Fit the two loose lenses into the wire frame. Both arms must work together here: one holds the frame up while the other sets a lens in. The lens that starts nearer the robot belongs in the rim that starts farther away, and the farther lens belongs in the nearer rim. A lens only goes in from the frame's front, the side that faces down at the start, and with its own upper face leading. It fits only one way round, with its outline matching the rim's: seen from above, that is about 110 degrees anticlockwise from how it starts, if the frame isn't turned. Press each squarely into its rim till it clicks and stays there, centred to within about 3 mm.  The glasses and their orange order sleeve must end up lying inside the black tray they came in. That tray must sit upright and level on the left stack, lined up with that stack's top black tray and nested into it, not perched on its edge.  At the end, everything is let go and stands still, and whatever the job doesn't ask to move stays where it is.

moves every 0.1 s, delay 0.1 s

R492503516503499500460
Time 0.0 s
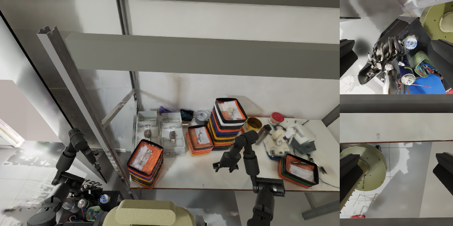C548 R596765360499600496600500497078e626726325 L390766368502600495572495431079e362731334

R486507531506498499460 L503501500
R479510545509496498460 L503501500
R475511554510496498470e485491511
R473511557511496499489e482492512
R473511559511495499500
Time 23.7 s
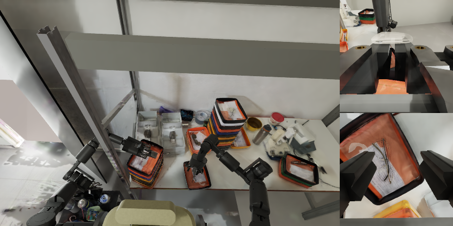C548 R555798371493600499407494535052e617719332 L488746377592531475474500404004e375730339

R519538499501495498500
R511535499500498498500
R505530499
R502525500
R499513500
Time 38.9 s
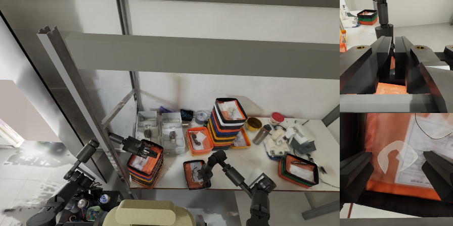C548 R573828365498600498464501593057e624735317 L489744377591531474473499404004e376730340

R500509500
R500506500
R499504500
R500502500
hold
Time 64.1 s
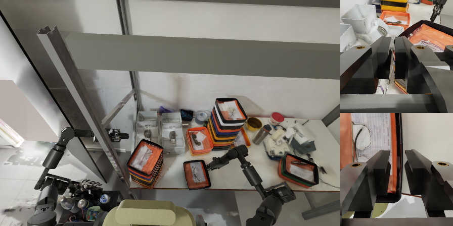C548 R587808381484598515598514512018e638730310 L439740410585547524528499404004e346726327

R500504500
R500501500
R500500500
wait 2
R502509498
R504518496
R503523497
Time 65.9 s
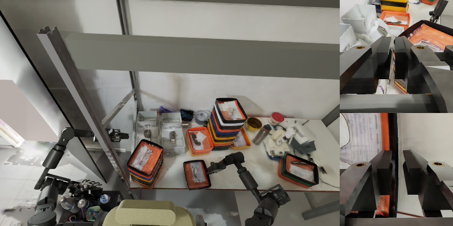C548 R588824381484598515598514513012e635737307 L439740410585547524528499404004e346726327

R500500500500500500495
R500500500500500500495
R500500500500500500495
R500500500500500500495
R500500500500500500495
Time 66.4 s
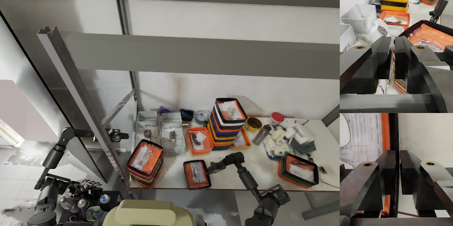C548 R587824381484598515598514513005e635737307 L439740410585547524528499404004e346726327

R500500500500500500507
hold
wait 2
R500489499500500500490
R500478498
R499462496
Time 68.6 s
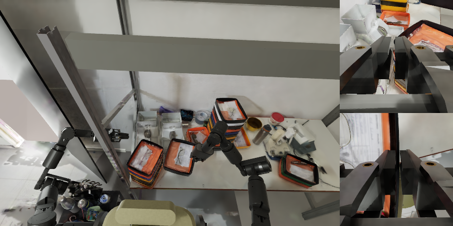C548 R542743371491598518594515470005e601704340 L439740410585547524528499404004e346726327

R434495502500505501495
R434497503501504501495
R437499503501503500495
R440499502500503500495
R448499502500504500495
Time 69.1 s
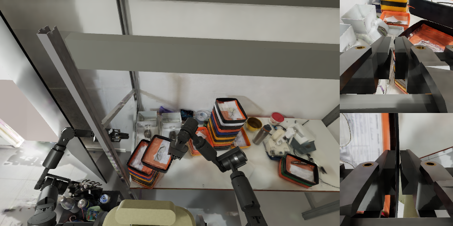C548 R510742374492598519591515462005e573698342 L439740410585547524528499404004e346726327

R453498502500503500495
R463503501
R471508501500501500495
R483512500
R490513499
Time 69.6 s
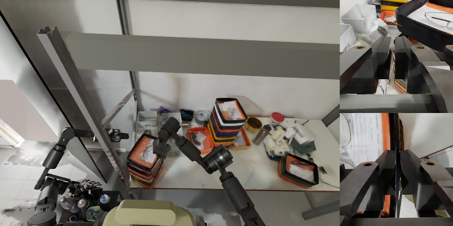C548 R492745375493598519590515459005e557693338 L439740410585547524528499404004e346726327

R496507500e502499501
R499502500e504497502
hold
hold
hold
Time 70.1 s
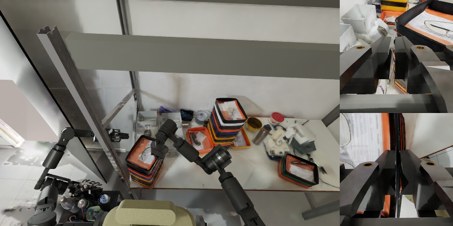C548 R491747375493598519590515459005e557693338 L439740410585547524528499404004e346726327

hold
R499503501
R499507502
R499509501
R499509500
R500508500
R500507500
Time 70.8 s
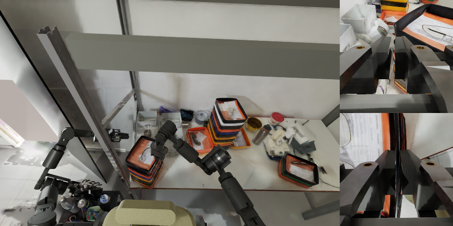C548 R491751375493598519590515459005e557694338 L439740410585547524528499404004e346726327

R500506500e505498502
R500505500e506496502
R500503501
R500503501
R500501500500500500517
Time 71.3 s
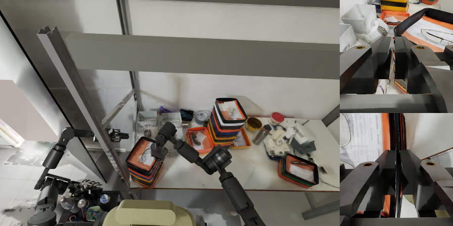C548 R491753375493598519590515459005e558695338 L439740410585547524528499404004e346726327

R500500500500500500517
R500500500500500500516
R500500500500500500506
hold
hold
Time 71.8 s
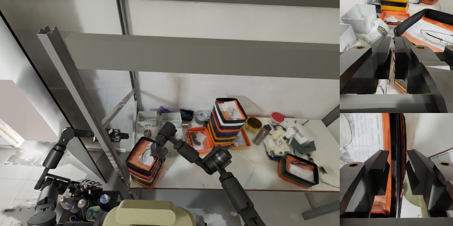C548 R491753376493598519590515459020e559694339 L439740410585547524528499404004e346726327

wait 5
R501487497
R503473494
R511468494
R519469494
R522476496500500500520
R522481497500500500520
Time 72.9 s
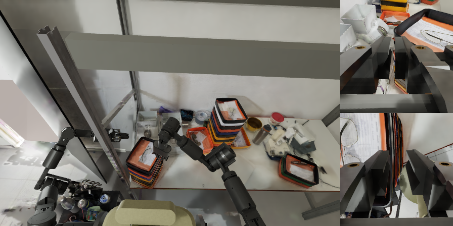C548 R498738372492598519590515459030e563688340 L439740410585547524528499404004e346726327

R519486498500500500515
R515489498
R508495499e509493502
R502499500e505494501
hold
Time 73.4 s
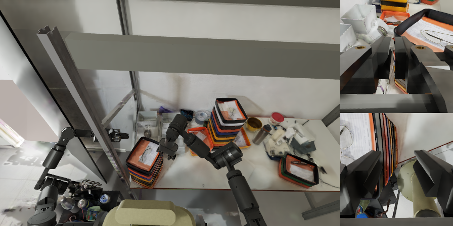C548 R503735371492598519590515460038e567686341 L439740410585547524528499404004e346726327

hold
hold
hold
hold
hold
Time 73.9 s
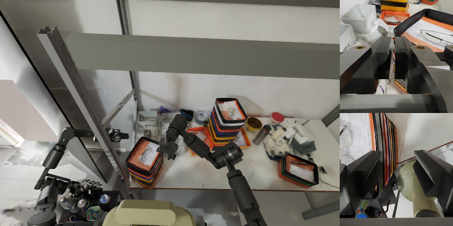C548 R503735371492598519590515460038e567686342 L439740410585547524528499404004e346726327

hold
hold
hold
hold
hold
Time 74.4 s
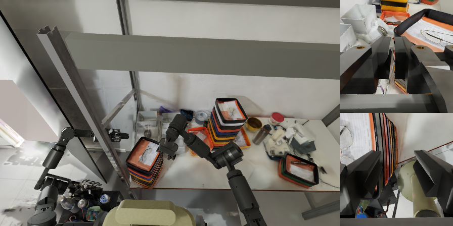C548 R503735371492598519590515460038e567686342 L439740410585547524528499404004e346726327

hold
hold
hold
hold
hold
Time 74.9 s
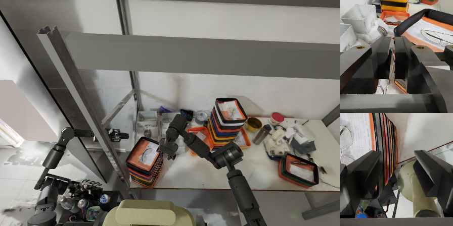C548 R503735371492598519590515460038e567686342 L439740410585547524528499404004e346726327

done
